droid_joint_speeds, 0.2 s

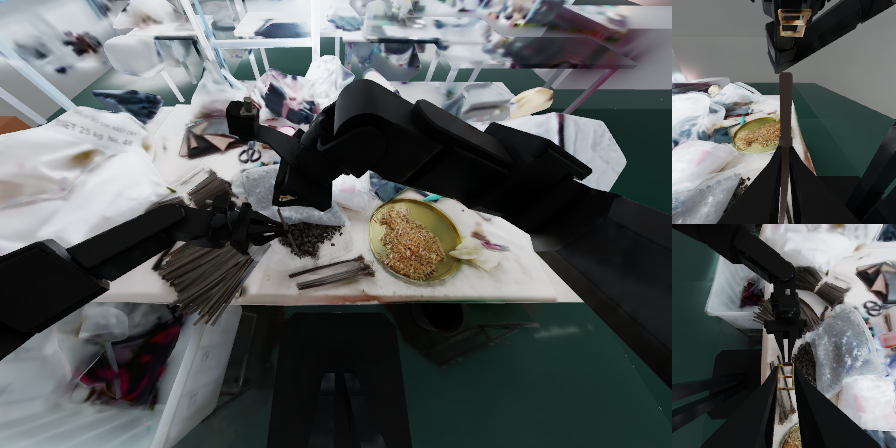R joints -61 15 69 -119 -67 -6 71, 403 112 397, 2 68 -73, 100 -3 0, 18. L joints 24 -54 -51 96 33 -54 26, 408 135 275, 0 -100 0, -100 0 0, 8. Torso joints 20. Base. Camera 216 24 639, 49 -1 -87, 0 -100 1

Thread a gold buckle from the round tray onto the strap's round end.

[-0.05, -0.15, 0.14, 0.20, -0.02, 0.06, -0.16, 0.88, 0.00, 0.00, 0.00, 0.00, 0.00, 0.00, 0.00, 1.00, 0.000, 0.000, 0.000, 0.00]
